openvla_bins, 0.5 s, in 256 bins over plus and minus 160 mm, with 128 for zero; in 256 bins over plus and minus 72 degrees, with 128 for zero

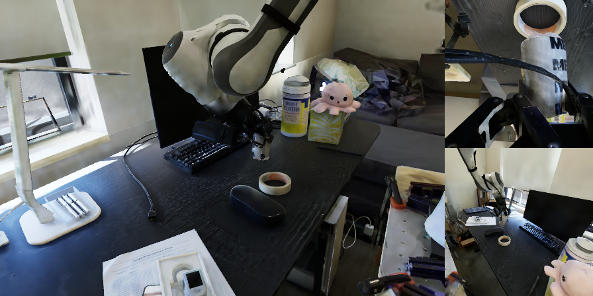R 107 -28 759, 59 47 65, -68 -15 72, 41. Camera 483, -5 -90 -43

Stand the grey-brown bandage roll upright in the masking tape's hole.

146 169 164 146 141 129 3
